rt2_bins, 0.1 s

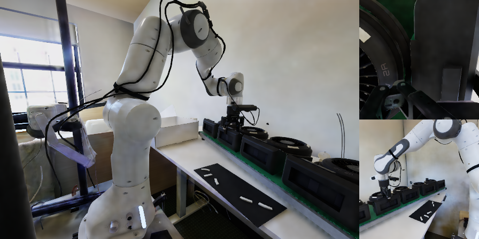R 615 140 134, -2 -2 -100, -97 25 1, 78. Camera -75 -438 381, 48 85 -20, 87 -49 1

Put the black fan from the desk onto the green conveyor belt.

0 128 128 128 128 128 128 62
